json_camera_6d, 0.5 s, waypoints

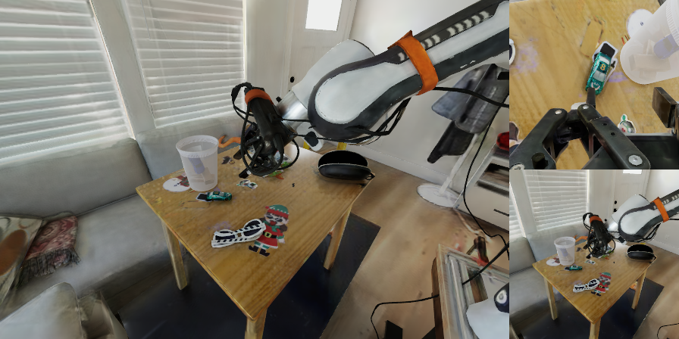R -36 -10 523, -66 57 48, -28 -79 55, 58. Camera 376, 1 -85 -52
{"arm": {"position": [-0.036, -0.010, 0.523], "rotation": [-0.695, -0.228, -0.682, -0.281, -0.786, 0.550], "gripper": 0.058}}

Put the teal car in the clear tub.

{"arm": {"position": [-0.039, 0.015, 0.536], "rotation": [-0.686, -0.544, -0.484, -0.050, -0.628, 0.777], "gripper": 0.059}}
